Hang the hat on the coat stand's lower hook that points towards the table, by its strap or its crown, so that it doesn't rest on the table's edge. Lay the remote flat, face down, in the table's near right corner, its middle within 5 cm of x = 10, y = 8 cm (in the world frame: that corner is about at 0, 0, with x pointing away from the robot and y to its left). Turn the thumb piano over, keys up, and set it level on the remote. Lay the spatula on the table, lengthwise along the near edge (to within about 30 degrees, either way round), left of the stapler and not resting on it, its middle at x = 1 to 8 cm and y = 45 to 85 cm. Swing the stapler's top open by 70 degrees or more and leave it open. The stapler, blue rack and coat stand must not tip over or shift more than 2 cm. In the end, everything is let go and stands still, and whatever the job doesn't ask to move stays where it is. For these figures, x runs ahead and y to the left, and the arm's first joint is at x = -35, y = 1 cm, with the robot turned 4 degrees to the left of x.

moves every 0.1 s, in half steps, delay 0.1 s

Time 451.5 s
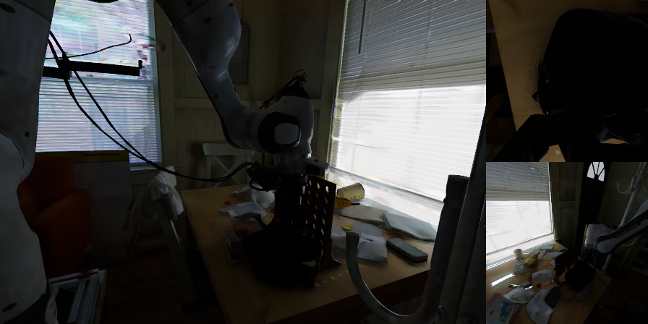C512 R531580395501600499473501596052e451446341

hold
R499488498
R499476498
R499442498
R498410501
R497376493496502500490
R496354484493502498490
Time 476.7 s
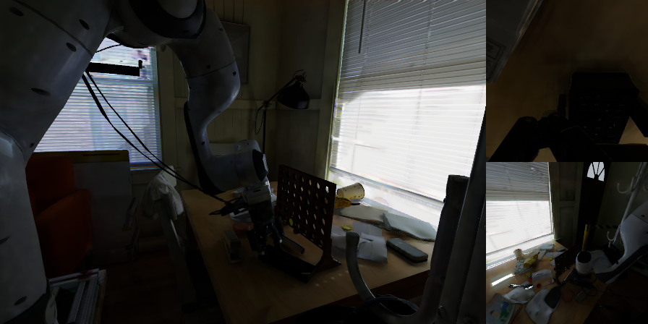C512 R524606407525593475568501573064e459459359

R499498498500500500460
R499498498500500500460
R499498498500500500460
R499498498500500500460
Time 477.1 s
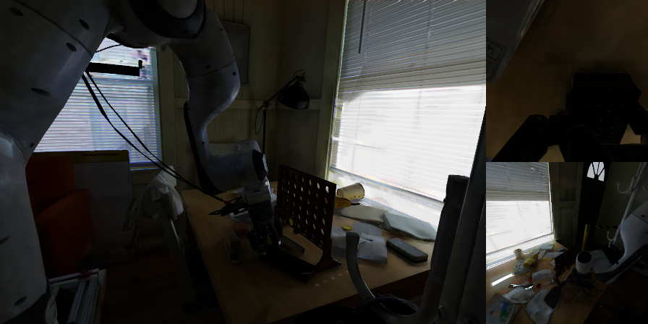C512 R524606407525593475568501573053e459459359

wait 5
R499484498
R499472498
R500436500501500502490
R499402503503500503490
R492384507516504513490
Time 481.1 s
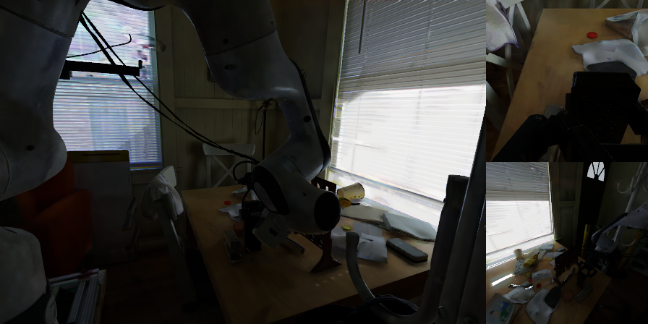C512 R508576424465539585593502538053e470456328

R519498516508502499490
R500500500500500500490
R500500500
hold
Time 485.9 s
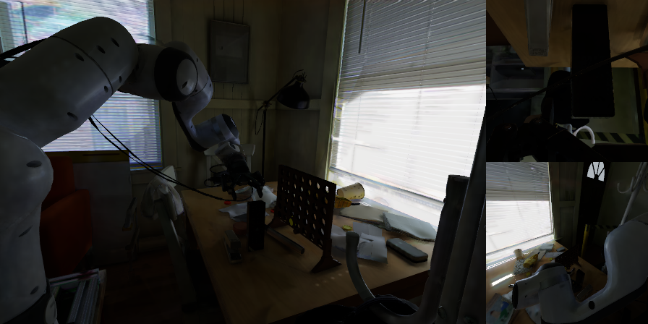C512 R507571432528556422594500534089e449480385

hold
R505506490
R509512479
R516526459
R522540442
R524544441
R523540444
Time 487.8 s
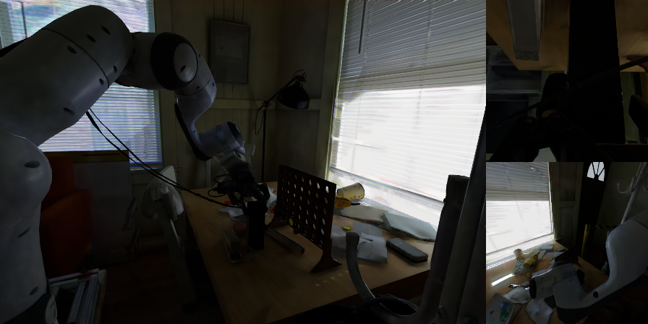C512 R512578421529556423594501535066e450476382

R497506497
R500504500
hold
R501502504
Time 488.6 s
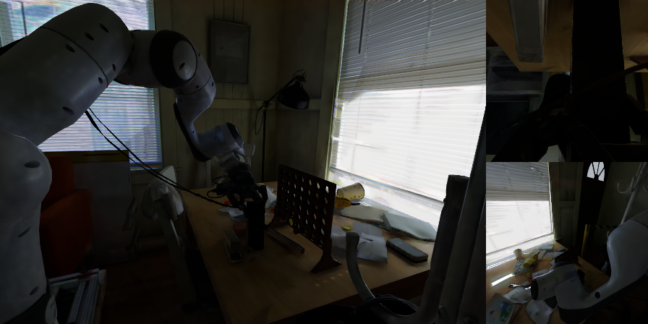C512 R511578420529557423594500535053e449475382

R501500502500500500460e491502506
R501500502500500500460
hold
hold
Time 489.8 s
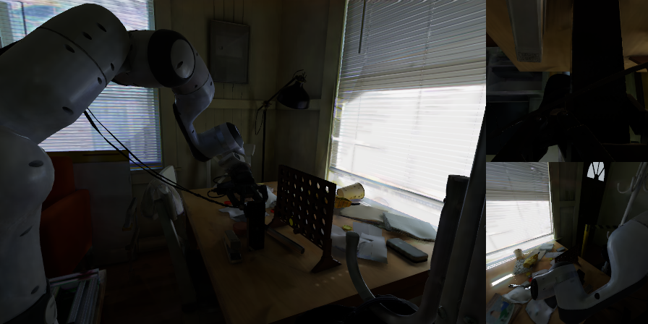C512 R512578421529557423594500535053e448474381

R516434466527496513490
R527448438545494521490
R537466408559494530490
R540476383567492534490
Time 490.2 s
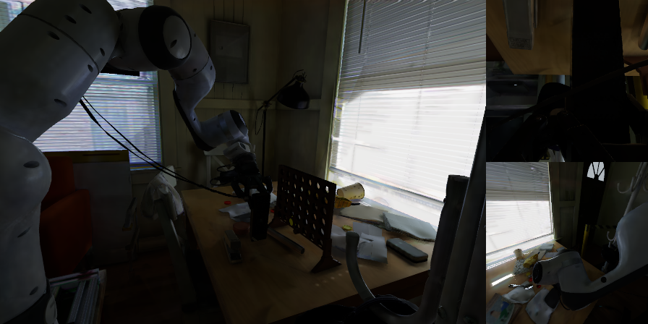C512 R515572422528566430593500537053e448467377

R532482375570490535490
R522486377571488532490
R507492387567484534490
R499496399563480533490
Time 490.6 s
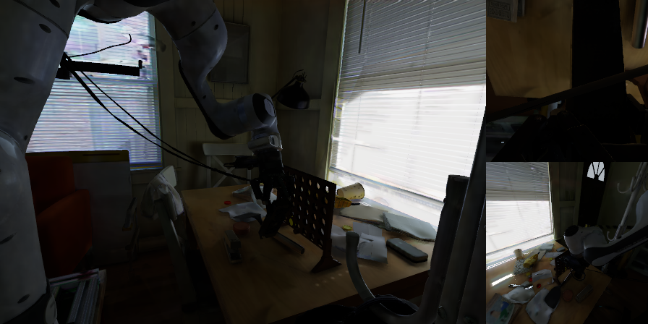C512 R527570406514592464591503541053e449450352

R493504412557472536490
R491510424551466536490
R488516436544458536490
R485522446539450538490
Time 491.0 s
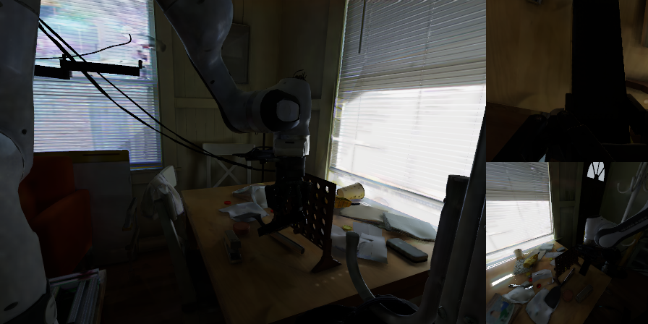C512 R530571392497600494584505553053e447444339

R479526457534442538490
R473532463529436540490
R471534471526432544490
R475534475527430545490
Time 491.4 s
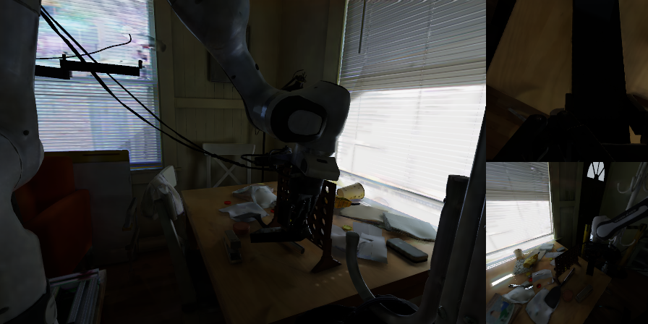C512 R529574383480598509565506576053e451445335

R480536478527432547490
R485538478527434547490
R486550480523442542490e596572509
R485562484521450537490e591576512
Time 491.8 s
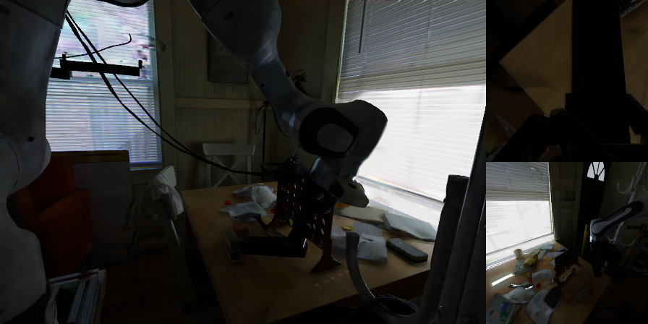C512 R527579377459591510535505594053e462451334

R479584491514466529490
R474600493509478522490
R472602494502488516490
R476600494501492513490
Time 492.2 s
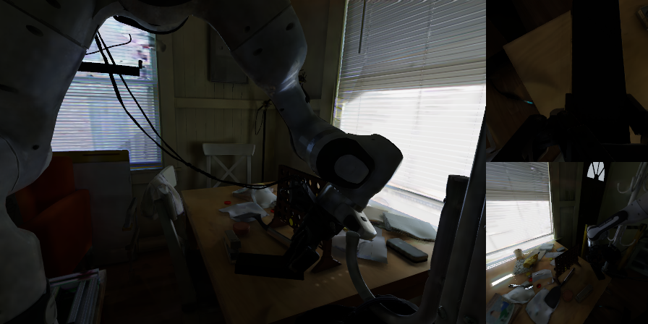C512 R525592374448585509518501598053e472460336

R485578500500496506490
R492556501
R494532502
R497516503
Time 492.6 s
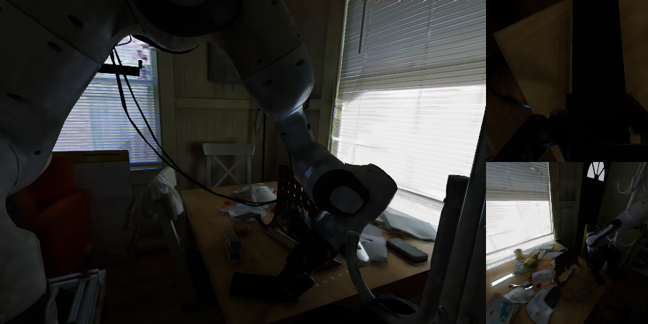C512 R523604374446584508516501599053e477466338

R497508503
R497506503
R495506504
R495506504
R494506502
R494506502
R494504502
R494504502
R494504502
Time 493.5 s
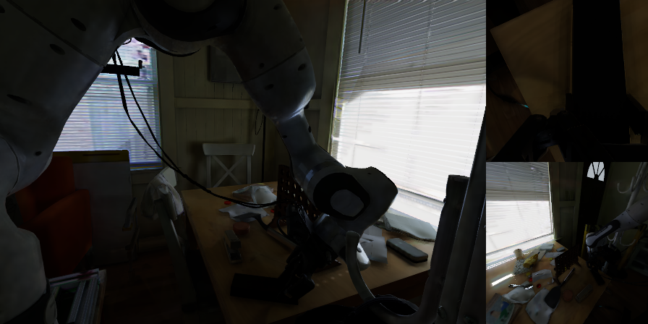C512 R523605374446583508515500599053e478467338

R494504500
R494504500
R496504500
R496504500
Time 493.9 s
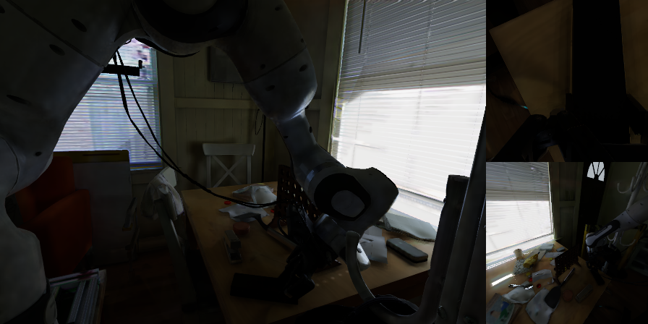C512 R523605374445583508515500599053e478467337

R495504498
R495504498
R497502497
hold
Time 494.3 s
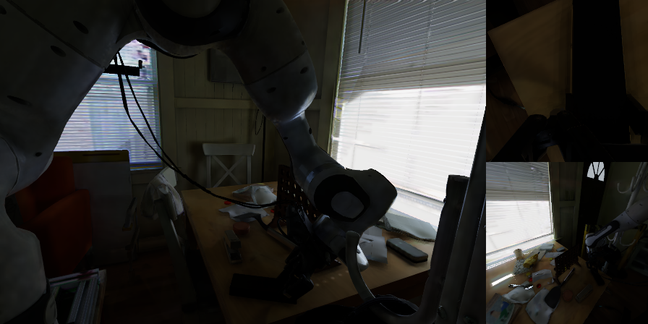C512 R522606375444583508515501599053e479468337

R500500496
R500502496
R500502496
R500504496
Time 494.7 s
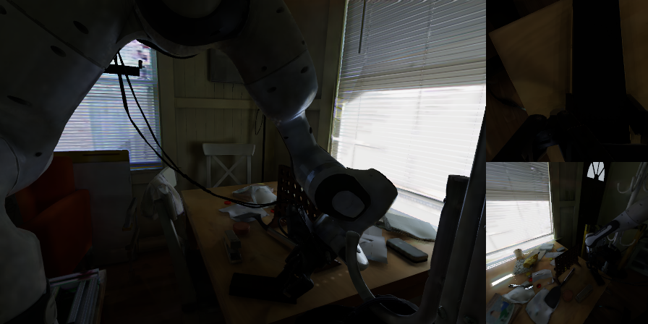C512 R522605375444582508515501599053e479468337

R500504496499500498522
R500504496499500498522
R500504496499500498522
R505500496499500498515
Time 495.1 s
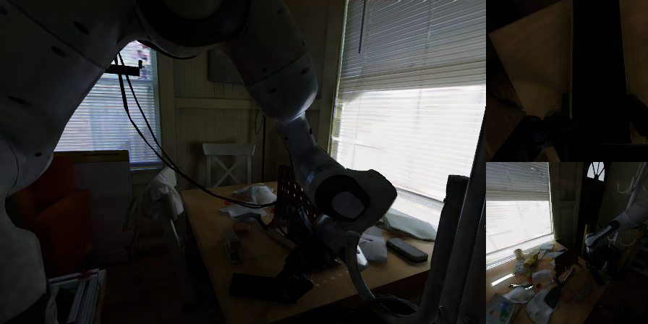C512 R522606375443582508515501599060e479468337

R509492496499502496506
R512488497
R510476498
R505466496
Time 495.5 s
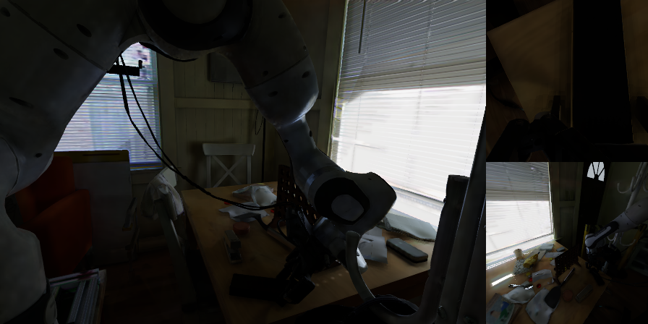C512 R522607374443582507515502599075e479469338

R501436497
R495410498
R481396523496508491500
R467394547493514483500
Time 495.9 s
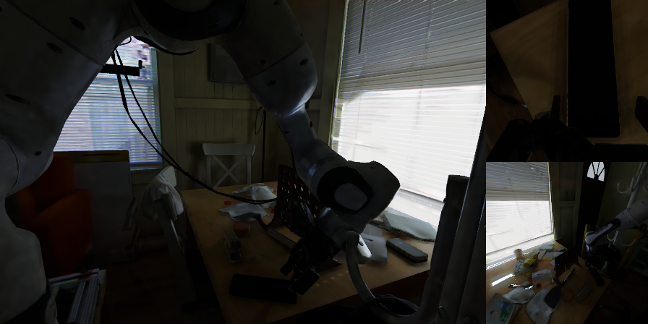C512 R525601375446584508516501599075e476465337

R446408586488526470500
R431424620485536456500
R420442641483542451500
R416450647482544449500
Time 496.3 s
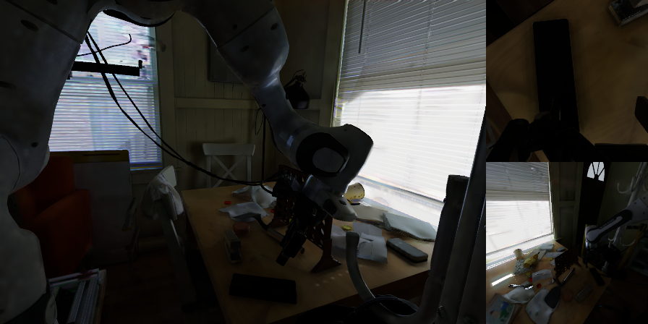C512 R524590385458590508526504596075e467456338

R425460642480546450500
R440468631476546451500
R456482629473546455488
R472492629472546457488
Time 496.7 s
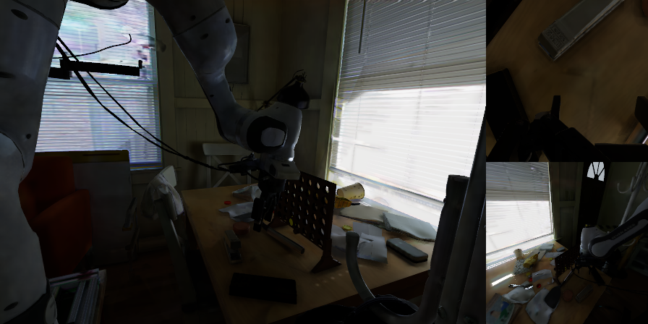C512 R514583414488599503550504586074e451448346

R488504634471546460482
R505516642470548462491
R512526646467548466483
R519534647463546467491
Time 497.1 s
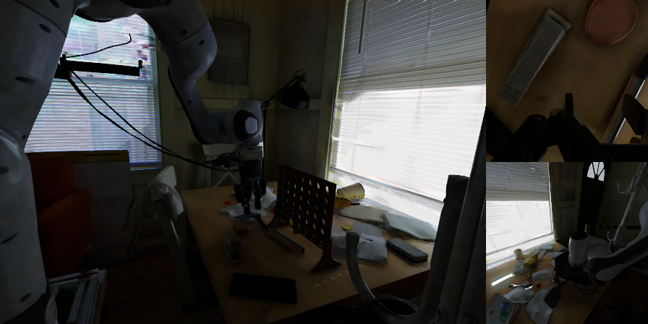C512 R509580432507599492567501574054e447450355

R529540628468538474491
R537544610475528480500
R543544576482518488500
R547540548487510494500
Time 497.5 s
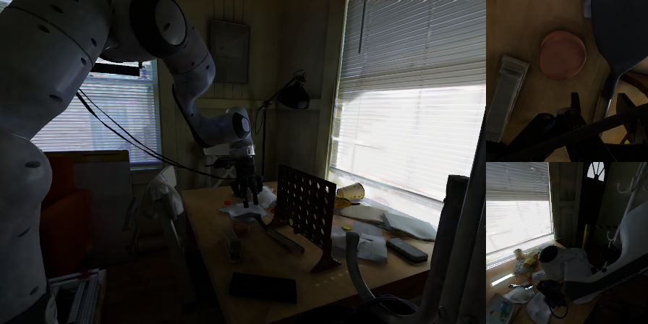C512 R510585453518595476581499558042e447465374

R539528528490504497500
R528518517491502499500
R514508507494500500500
R505504502494500502500
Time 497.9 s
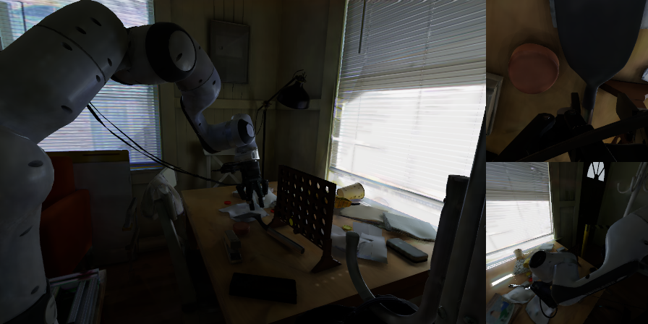C512 R515589459520594473583498556042e450474381

R499502498494500502500
R498502494493500503500
R497502493493500503500
R497502493493500503500
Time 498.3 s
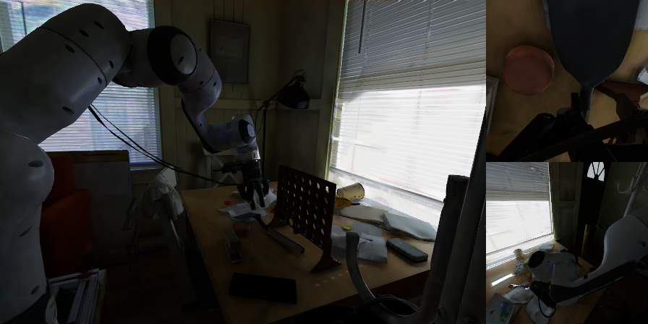C512 R516589459520594473583498555042e450475381

R496504495
R496502500
R496502501
R496500501
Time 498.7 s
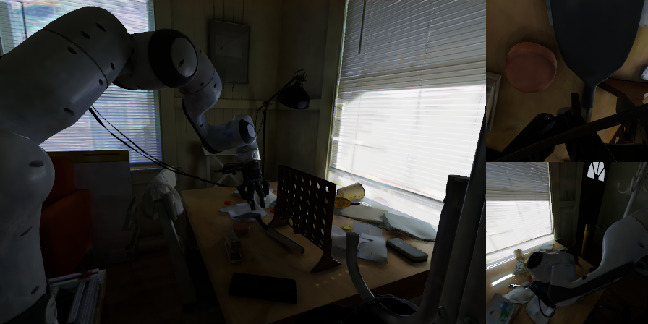C512 R516590458520593470584500555042e450476382

hold
hold
hold
hold
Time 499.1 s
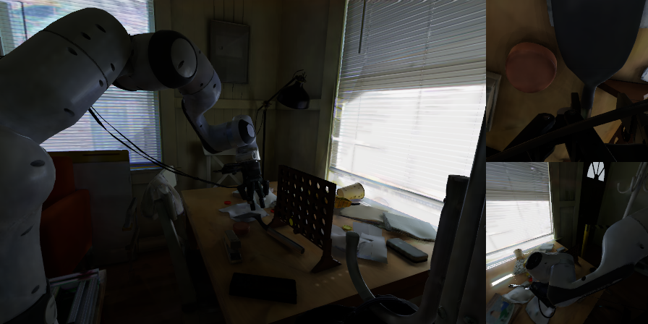C512 R516590459520593470583500556042e450477382

hold
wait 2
R503512492
R507524486499500496500
R514548475498502494489
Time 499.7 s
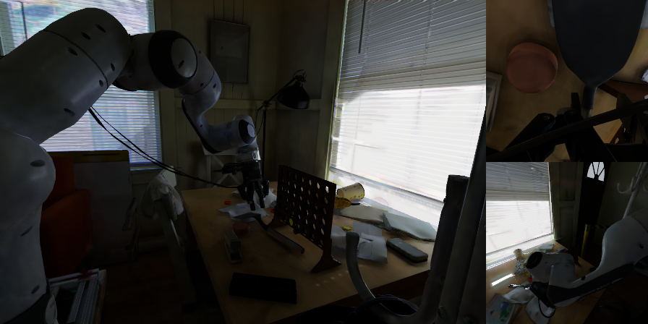C512 R516590458519594470583501555042e450477383

R521570466499502492489
R522572470501502491492
R520568475503502490500
R514548486503502490500
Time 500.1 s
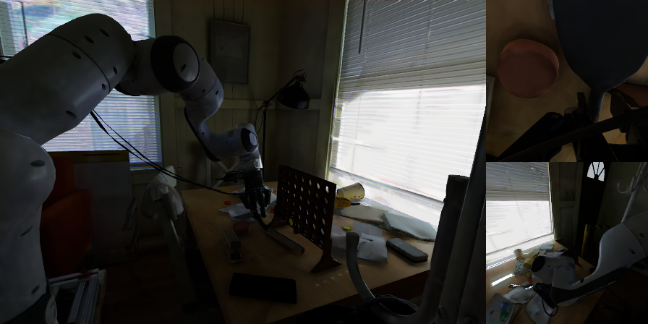C512 R518598454519593468584502555031e451479383

R510530492503500492500
R507516497503500492500
R506508500503500492500
R506504500503500492500
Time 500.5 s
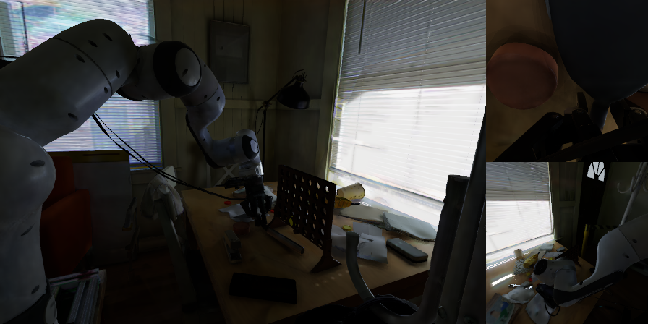C512 R519602452519593467584502554031e452481384

R506506500503500492500
R507506502503500492500
R506506500503500492500
R506504498503500492469
R501504497502500495469
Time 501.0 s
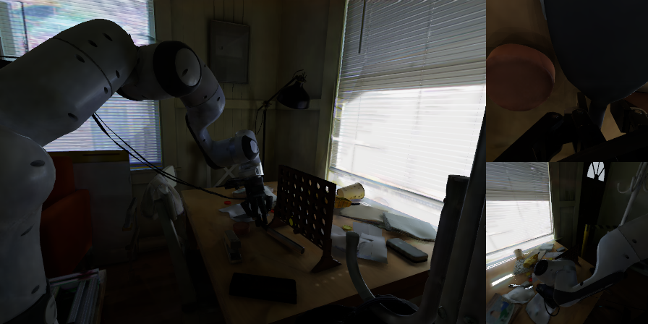C512 R520603453521593468584500554029e452481384

R499500498501500497473
R499498496500500500479
R499496496500500500479
R497496497500500500479
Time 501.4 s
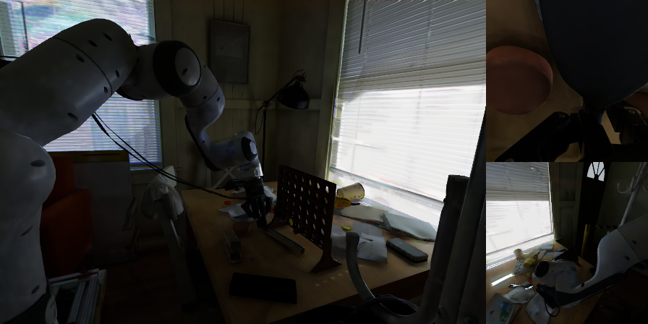C512 R520603453522592469584498554022e452481384

R497496497
R497498499
hold
hold
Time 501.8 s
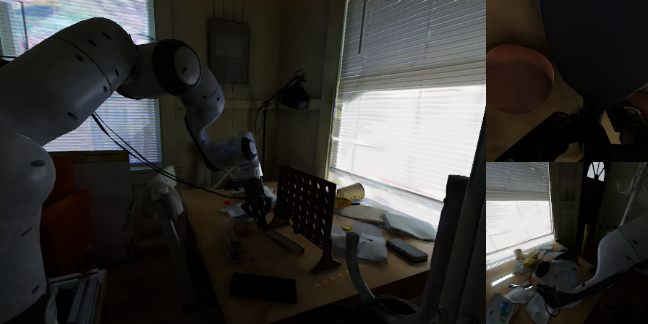C512 R520603452523592469584498554022e451480384

hold
R498486501
R496474501
R489444504
R483418507
R456414526
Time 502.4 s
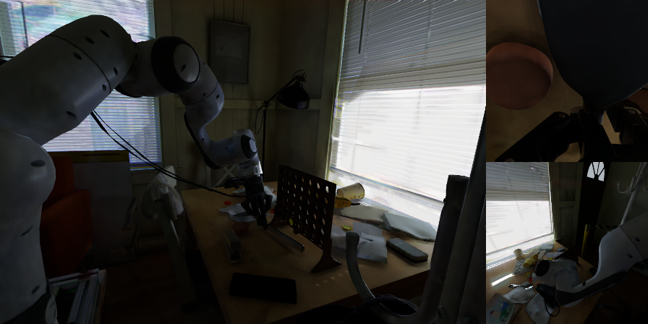C512 R520600453523593470584497554022e451479383

R433418542
R401442569
R381466590
R370484601497506503490
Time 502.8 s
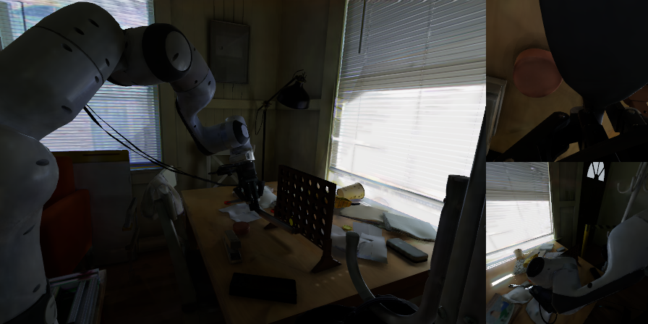C512 R510589460524593471583496555022e446474383

R370498605497510503490
R369512599497516503490
R371524592498520505490
R366534581498524505490
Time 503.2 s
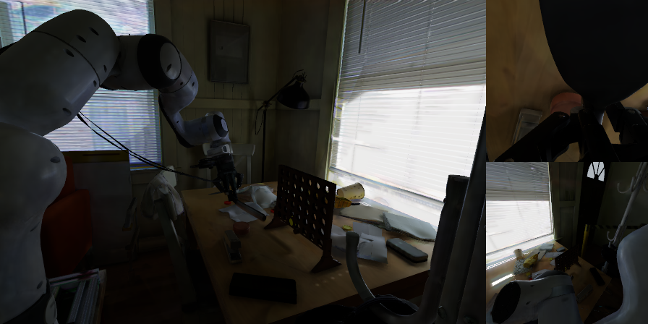C512 R489586473524592470585495553022e438477388

R363538573498528505490
R363542567498530505490
R364544564498532505490
R400560550498524505490
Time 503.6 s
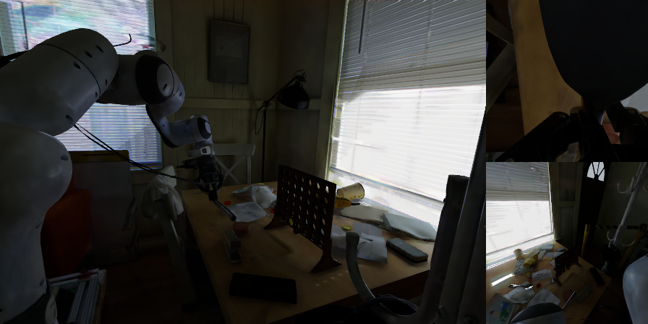C512 R469590482521592467590495543022e432485394

R436576538498518505490
R469574525498512505490e482596531
R489566515497508508490e486582525
R497544514498506507490
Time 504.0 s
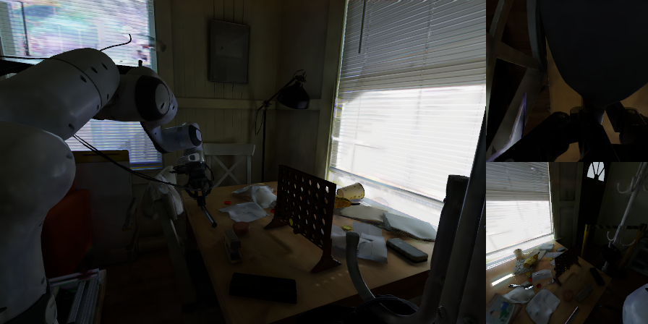C512 R458599486518592465593495535022e428494398

R496526517
R492514518
R491508516500498506490
R491506514500496506490
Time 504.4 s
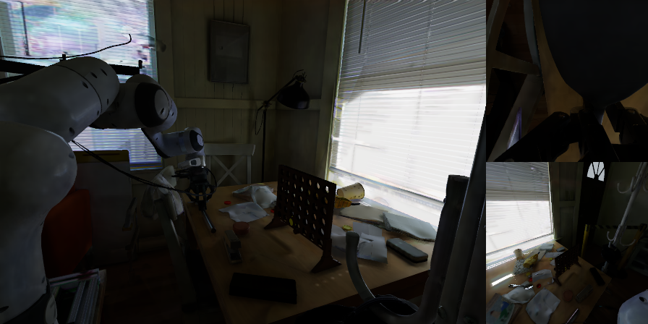C512 R459603486517592464594495533022e427498399

R490506513498496505490
R490508513498496505490
R491508510498498507490
R494506511
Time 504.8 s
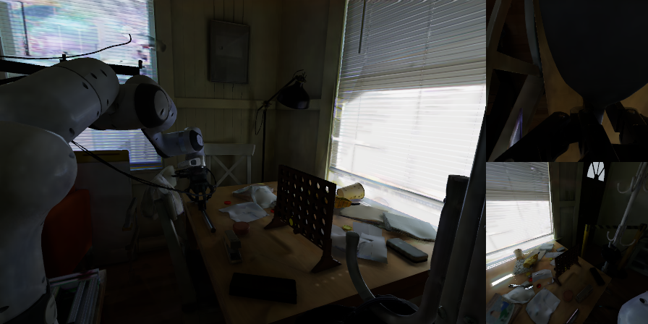C512 R459603487517592465594495533022e427499399

R496502512
R495502510
R495502510
R497502508
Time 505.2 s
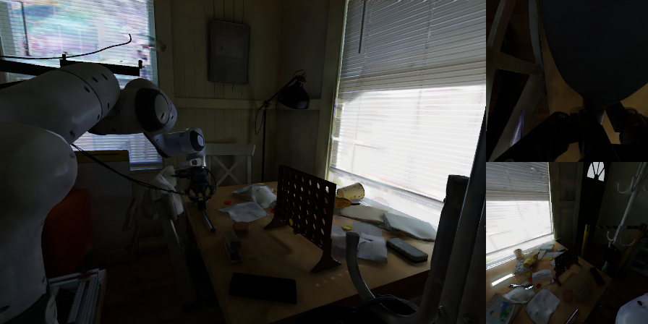C512 R458603487515592464594498534021e427502400

R500502504
hold
hold
hold
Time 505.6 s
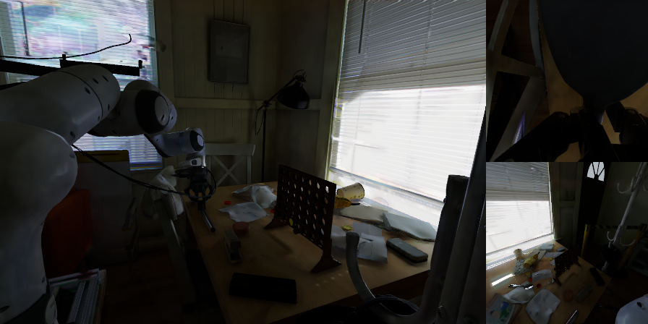C512 R458604488515592464594498534021e427503400

R500502500502500499524
R500502500502500499524
R500502500502500499524
R502498499502500499515
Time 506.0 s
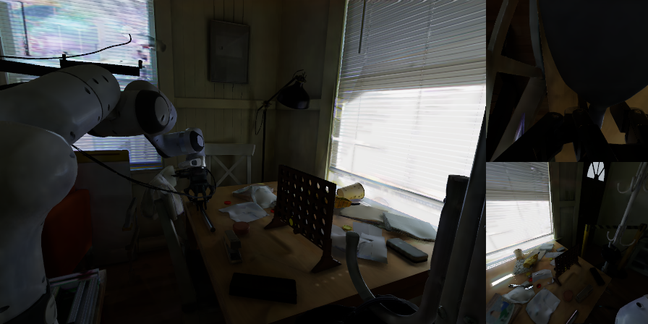C512 R458604488515592464594498534035e427503400

R502492499500500500506
R501490497e487492501
R501480497e485486500
R503470497
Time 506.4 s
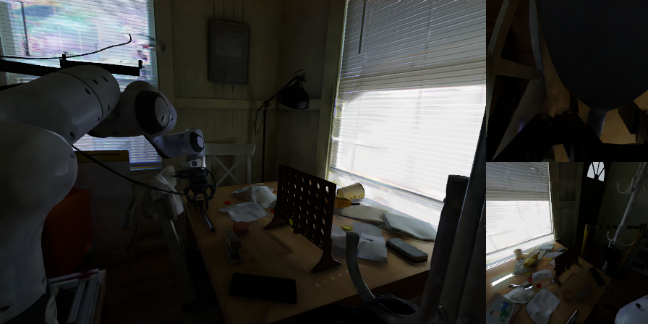C512 R458605488514592464594498534046e427503400

R505444496
R508422493
R532414468491506499509
R553416443483510500509
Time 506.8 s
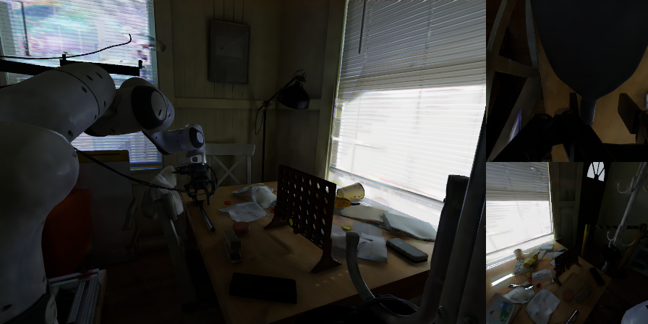C512 R459599490516593466594496533047e425501400

R585436415477518501519
R606454398472522500512
R619468388470524501522e549512494
R623474387468524502513
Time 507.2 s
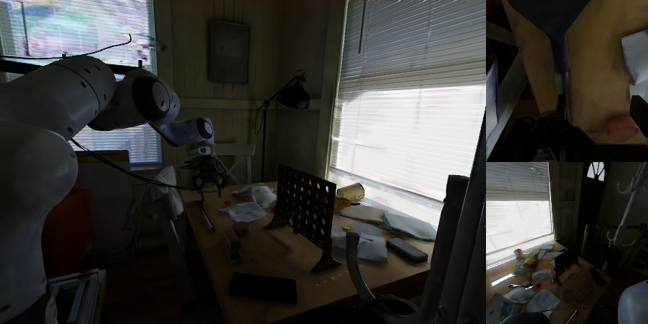C512 R472590480515589456597497526068e429497398

R612482398473522502520
R600492411477518503511
R580508430484512502508
R563518443490506502500
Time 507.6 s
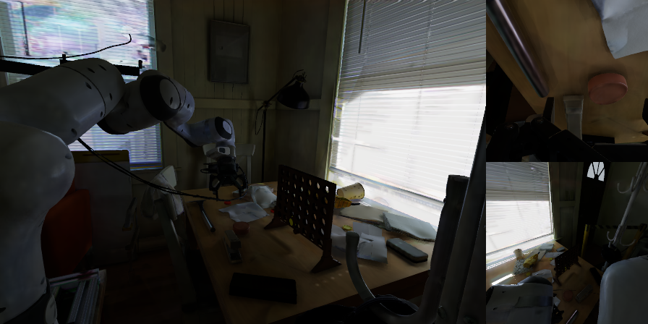C512 R490587464509583444599499515088e436498397

R544520455492502501500
R532520462
R522516474
R518512480
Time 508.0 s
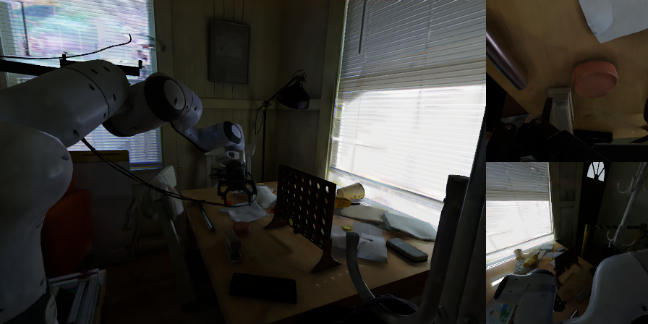C512 R497590458507581441599500512089e439499396

R512504487
R509500490
R508496493
R506494493
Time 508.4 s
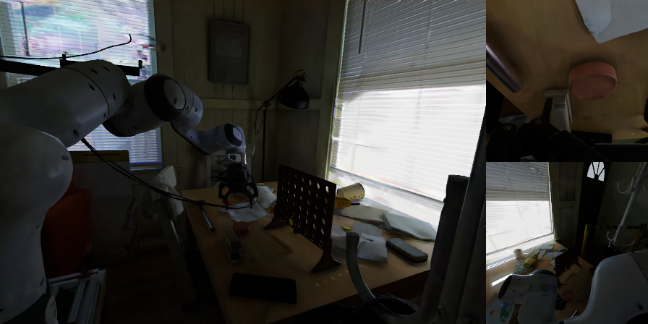C512 R498592456507580441599500512089e440499396

R506494493
R506494493
R506494493
R506494493
R505496496
R503496497
